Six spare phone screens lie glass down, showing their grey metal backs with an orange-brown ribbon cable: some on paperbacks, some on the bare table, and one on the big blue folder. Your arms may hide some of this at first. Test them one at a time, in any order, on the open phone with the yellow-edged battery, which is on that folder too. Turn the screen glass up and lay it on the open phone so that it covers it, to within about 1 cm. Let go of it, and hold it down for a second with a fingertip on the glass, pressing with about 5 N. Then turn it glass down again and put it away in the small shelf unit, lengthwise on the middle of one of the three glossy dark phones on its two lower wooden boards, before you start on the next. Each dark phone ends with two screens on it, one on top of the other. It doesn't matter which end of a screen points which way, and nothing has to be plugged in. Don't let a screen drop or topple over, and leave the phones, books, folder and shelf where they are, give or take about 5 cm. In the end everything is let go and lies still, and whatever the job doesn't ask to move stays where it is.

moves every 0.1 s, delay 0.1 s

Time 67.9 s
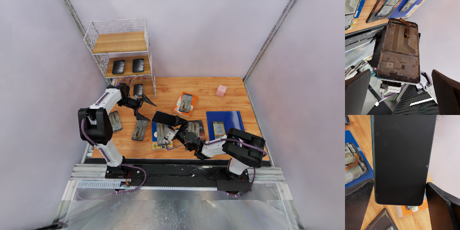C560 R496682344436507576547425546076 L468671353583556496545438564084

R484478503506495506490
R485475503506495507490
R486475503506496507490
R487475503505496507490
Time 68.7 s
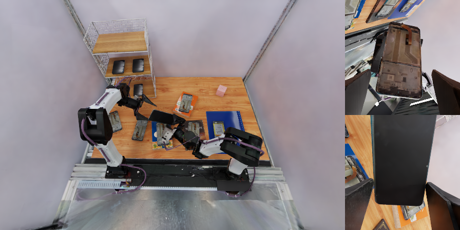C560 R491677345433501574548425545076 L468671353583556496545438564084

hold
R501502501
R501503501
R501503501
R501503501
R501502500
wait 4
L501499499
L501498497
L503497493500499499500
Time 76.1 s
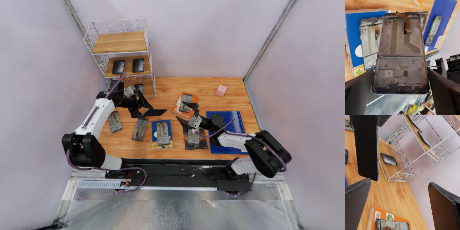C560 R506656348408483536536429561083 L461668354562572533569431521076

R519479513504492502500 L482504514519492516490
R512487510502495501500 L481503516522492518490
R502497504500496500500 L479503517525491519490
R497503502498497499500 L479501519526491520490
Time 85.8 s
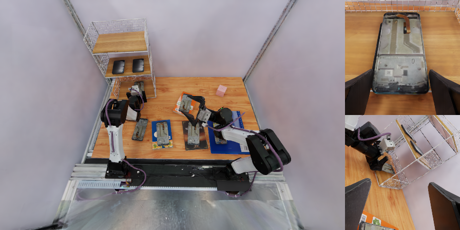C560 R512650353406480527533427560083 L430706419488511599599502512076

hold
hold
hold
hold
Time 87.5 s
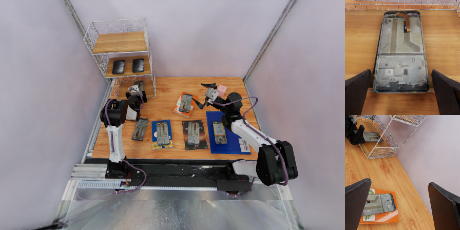C560 R529644371419494558551446566083 L429707419487513598599502513084

R522464518495509503500 L507478470501500500500
R514469512497505502500 L507478460
R508477506499503502500 L509477456
R501488500 L510480462
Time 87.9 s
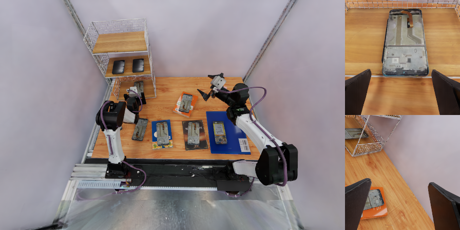C560 R537635379426495568560449562083 L429702410486514598599502513084

R499493498 L511485461501499500500
R498491498 L512490459499499500500
R498489498 L513495457
R498488498 L521498460495500501500
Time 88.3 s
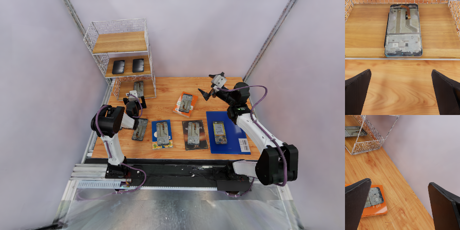C560 R538635379427497569561450562083 L431699400486514598599503514084

R498488498 L527501464492499502500
R498489498 L530507467490499503500
R498492497 L533510467488500504500
R498495497 L532513467486499504500
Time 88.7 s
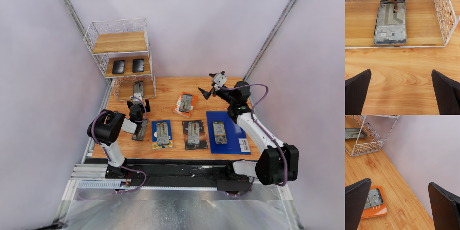C560 R538634379427496569561451562083 L440695391488516598599504512084

R498497497 L531514468486498505500
R499497497 L532513466486499505500
R499497497 L532513467486498505500
R499498498 L531511469487498505500
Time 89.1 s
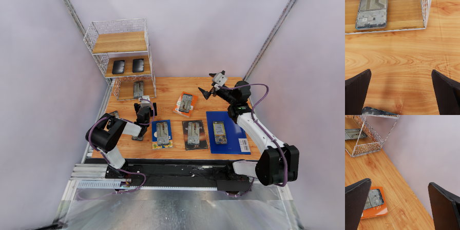C560 R538633379427496568561451562083 L453697382490526596599508508084

L532508470488498505500
L531506469489499505500
L531506468489499506500
L519505475491498505500
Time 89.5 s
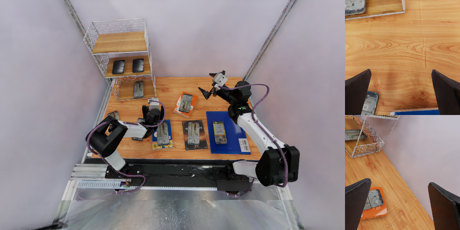C560 R538632379427496568561451562083 L466698375492534594599511504084

L519504475491499505500
L519504474491499506500
L528502470491500506500
L522500475493500505500
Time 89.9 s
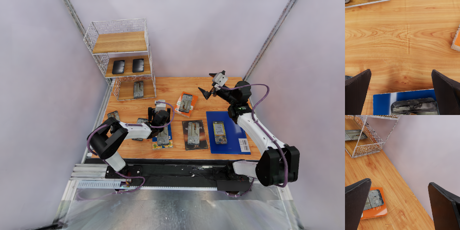C560 R538632379427496568561451562083 L474699370493540591599513502084

L520503474493500506500
L517507473492499507500
L525506469491500508500
L520507474492500508500
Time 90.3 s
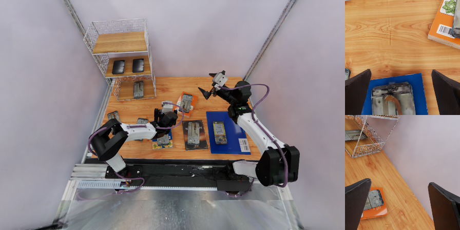C560 R538632379427496568561451562083 L486695363496545589599512498084

L517511473491500509500
L514514472491500511500
L521512469491501511500
L516511473493501510500
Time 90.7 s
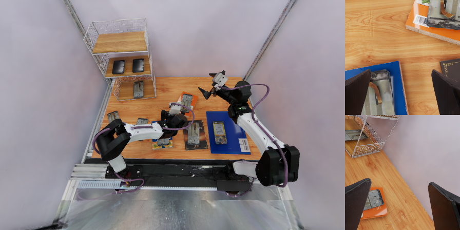C560 R538632379427496568561451562083 L497694358499550587599513494084

L515510473492500511500
L513510473492499512500
L521508470492500512500
L513509473494501511500
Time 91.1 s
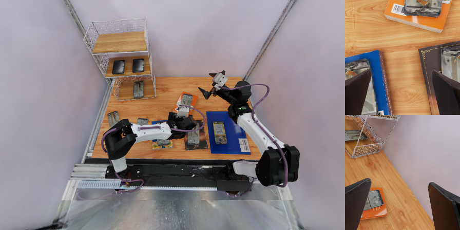C560 R538632379427495568561451562083 L508694352501555583599514490084

L510510472493501512500
L510510472493501513500
L520507470492501513500
L513509473494502512500
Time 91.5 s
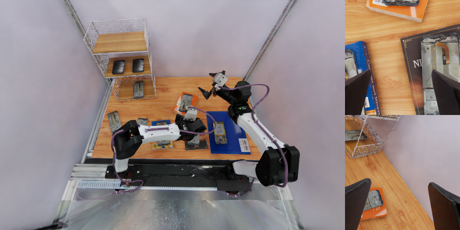C560 R538632379427495568561451562083 L517693346501559580598516487084

L512510472494502511500
L512511474493502511500
L523508475493503509500
L520508476494503508500
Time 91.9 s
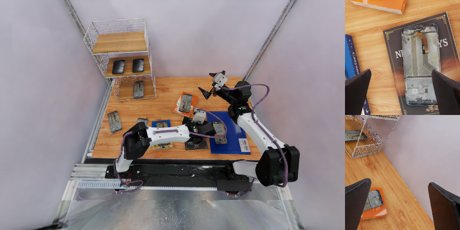C560 R538632379427495568561451562083 L527692341502562578597517485084

L518514476494504506500
L515516479495504504500
L517517484496503503500
L506522487496502504500
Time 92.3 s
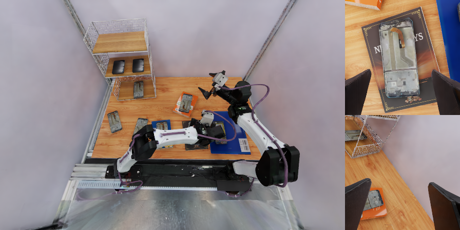C560 R538632379427495568561451562083 L537692336506565576597513481084

L496525489496502505500
L487527491496501507500
L485526493496501507500
L484521495497500507500
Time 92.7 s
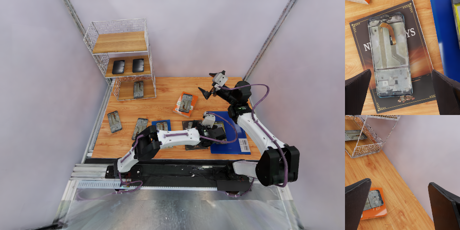C560 R538632379427495568561451562083 L539697335507567574597512479084

L484519496498500506500
L482518496498500507500
L482517496498500507500
L483513497498500507500
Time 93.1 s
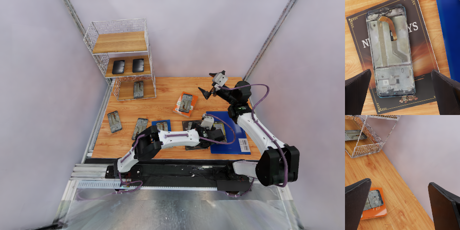C560 R538632379427495568561451562083 L537701334506569572597514478084

L484510497499500506500
L484509498499500506500
L485508498499500506500
L486505498499500506500
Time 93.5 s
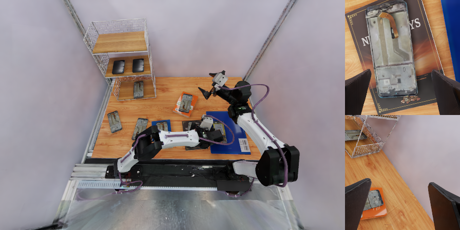C560 R538632379427495568561451562083 L537702333506569572597514478084

L487504498499500505500
L487504498499500505500
L488504498499500505500
L490501499500500504500
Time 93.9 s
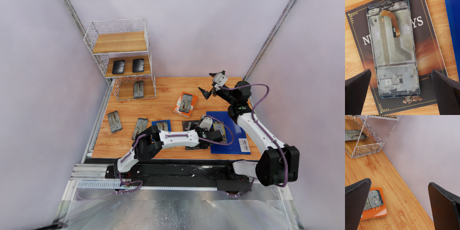C560 R538632379427495568561451562083 L535704333505570571596516478084

L494498499
L496497499
L498496500
L499496500
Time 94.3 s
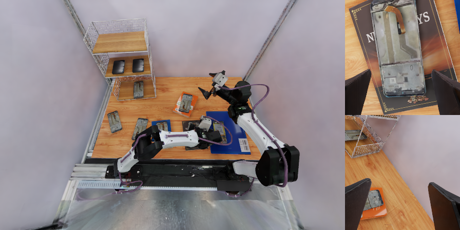C560 R538632379427495568561451562083 L533705333502571571596519478084

L500496500
L501496500
L501497501
L501499501
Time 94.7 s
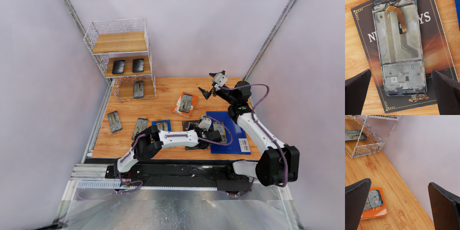C560 R538632379427495568561451562083 L533704333502571571596519478084

L500499502
L500500501
L504501503501500498500
L508504504502500497500
L508509504502501496500
L507515504502501497500
L504518503
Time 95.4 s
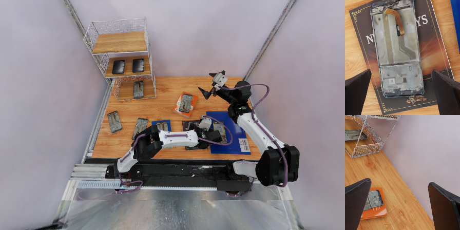C560 R538632379427495568561451562083 L534704333504570571596517479084

L504516503
L502514503
L499513503
L497511502500499498500
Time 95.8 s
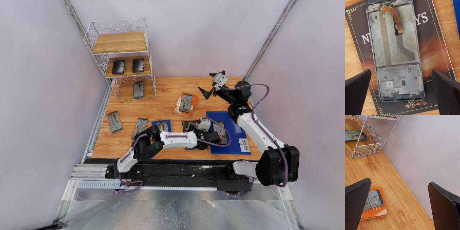C560 R538632379427495568561451562083 L534707333505569572596516478084

L498507503500497495500
L499505502500493490500
L500503500500490486500
L500504499499488485500
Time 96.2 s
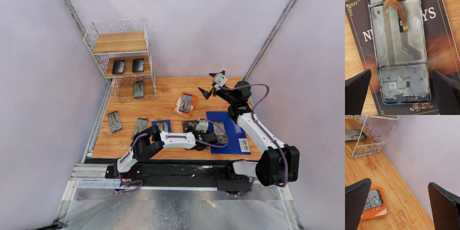C560 R538632379427495568561451562083 L532710333504569572597516479084

L500504499499489486500
L501503500499492489500
L502502501500494492500
L503501501500496495500
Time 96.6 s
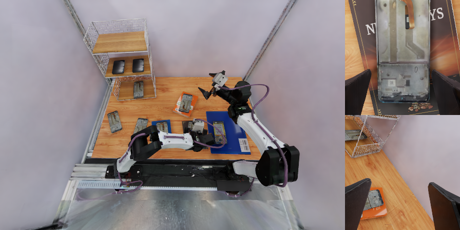C560 R538632379427495568561451562083 L530711332505569572599505488084

L503501501500497496500
L503501501500498497500
L503501501500499497500
L503501501
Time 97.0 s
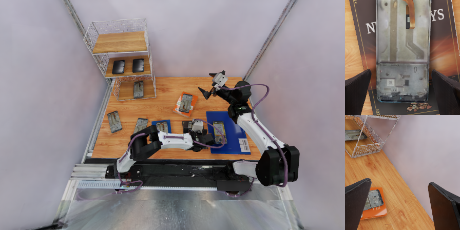C560 R538632379427495568561451562083 L530711332505569572600503490084

L502501501
hold
hold
hold
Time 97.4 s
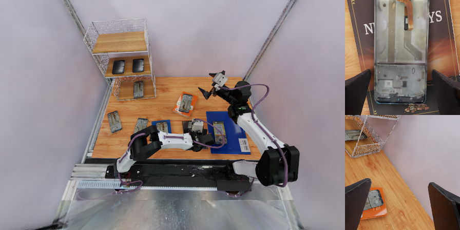C560 R538632379427495568561451562083 L531712332506569572600501491084

hold
hold
L499501500499500500478
L499500500499500500478
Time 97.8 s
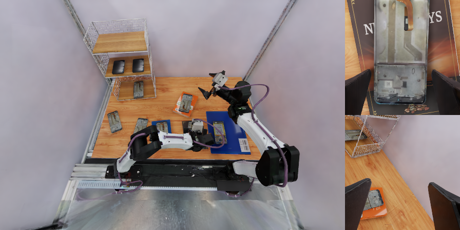C560 R538632379427495568561451562083 L531712333506569572600501491081

L500500500499500500483
L500500499499500500486
L500500499499500500487
L500500499499500500487
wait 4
L494495495499501503490
L488490492499501505490
L489475489499501504490
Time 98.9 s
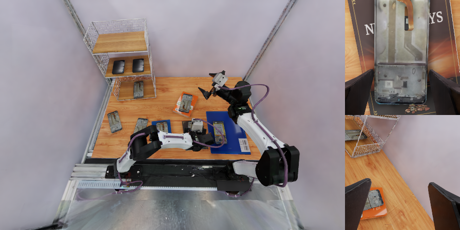C560 R538632379427495568561451562083 L530711332505569572600501491076

L492463488500502501490
L496456489
L494455493497502495490
L489458497494502494490
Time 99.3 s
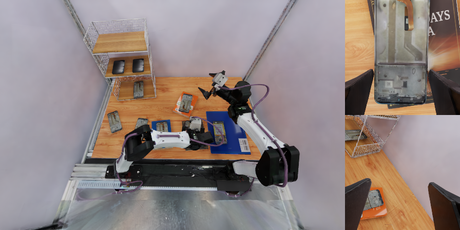C560 R538632379427495568561451562083 L525703331504571570600503492076

L488464501489502489490
L487469505485502485490
L485477507482502484490
L487481505480504483490
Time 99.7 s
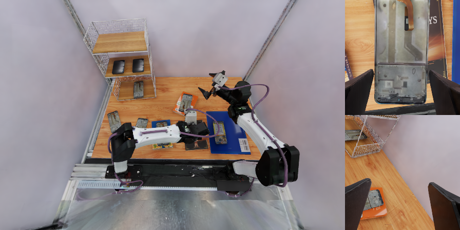C560 R538632379427495568561451562083 L522690331513577563599488494076

L491481501479506482490
L493479499479507480490
L493476501479507479490
L491474501479507479490
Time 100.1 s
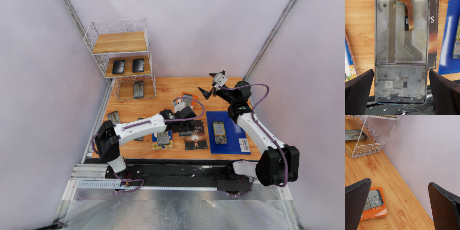C560 R538632379427495568561451562083 L515682335527584547595469501076

R497498497501498500500 L490472502479508478490
R494497495502495500500 L489472501479508478490
R485498486505489499500 L489470501480508478490
R477498479507483498500 L490467501480508477490
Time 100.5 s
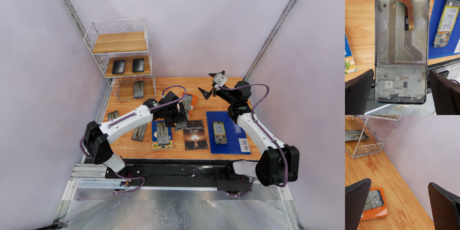C560 R537632378426495567560451563083 L509675339542585533588453510076

R469502471508478498500 L492464502481508476490
R463503465509474497500 L493459504482508474490
R460506462509472497500 L494455505484508473490
R460507461509471497500 L493455505484508473490
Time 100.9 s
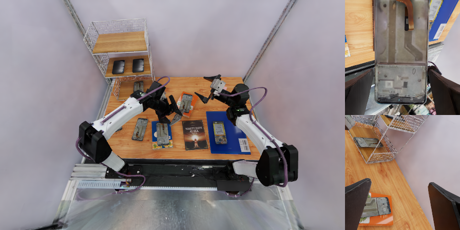C560 R530634371415494552547447571083 L501666343559579516575439525076

R461507463510473497500 L493457505483508473490
R462506464510474498500 L492460506482508473490
R465505474511482500500 L491464507481507474490
R469503483511488501500 L491467507481507475490
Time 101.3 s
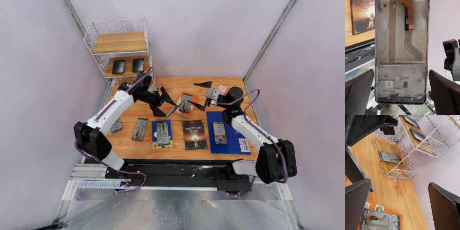C560 R519638361404493528526441576083 L495654348575565507559428536076

R478501491509494502500 L496474503486507480490
R482503496508498502500 L497476504489507481490
R484505500506501503500 L498480505491506483490
R484508502505503503500 L497482509492505484490
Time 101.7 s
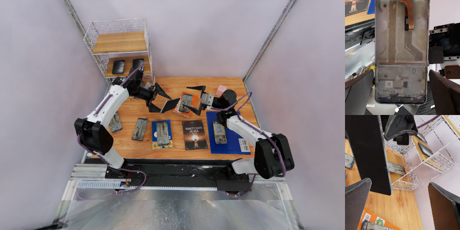C560 R512640358402491519520435574083 L490647350584554500547426547076

R487507504503504503500 L498486509494505486490
R491505504502504502500 L499489509496504488490
R493502504502504502500 L502492506498505490490
R493504503501503501500 L503493506499504491490
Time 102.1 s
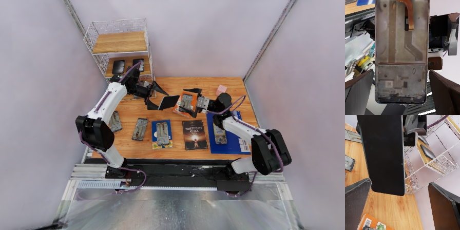C560 R508643357402489518521434572083 L488643352588547498542425552076

R493506502 L503495507499504492490
R493508502499502500500 L502496509499503492490
R494506502 L502496509499503493490
R495505502 L503497508500504493490
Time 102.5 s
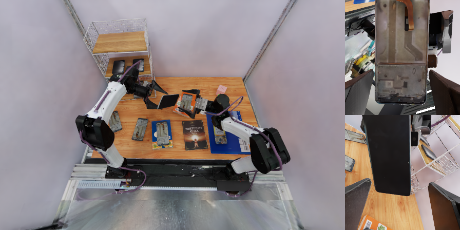C560 R506645357402489518521434572083 L487642353589546498540425553076

R496504502499502501500 L504497506500504493490
R497502502 L505498505500504493490
R497501502 L505498504500504493490
R498500502 L505498504500504493490
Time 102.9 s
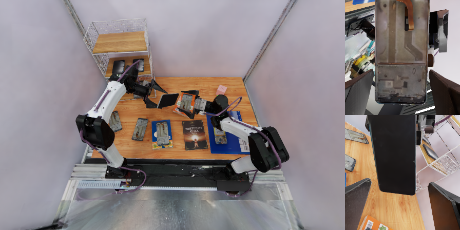C560 R506646357402489518521434572083 L487642354589545498539425553076

R498500501 L505499504500504494490
R498500502 L503498503501503495490
R498500501 L502496501502502497490
L501495499503501498490
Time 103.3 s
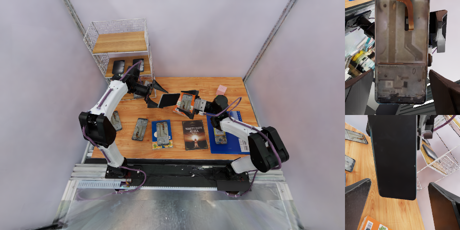C560 R505646357402489519522434572083 L488643355591541495537424553076

L501496499
hold
hold
hold
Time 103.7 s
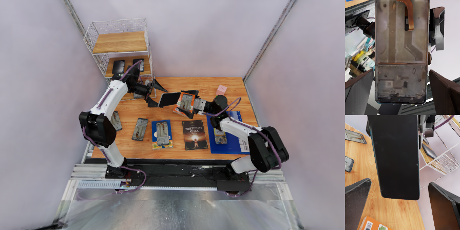C560 R505646358403489520523435572083 L488642356592539495536422551076

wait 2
R498501501
R496501503
R493502507
R491501510
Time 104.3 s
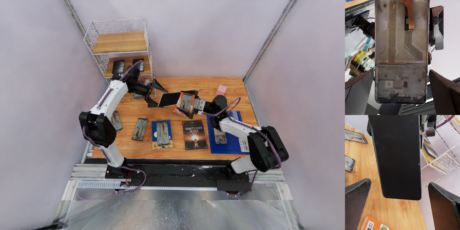C560 R505647358403489520522436573083 L488642356592539495536422551076

R489497512503501500500
R488491513505501501500
R490486511506501502500
R491487508506501502500 L500502499
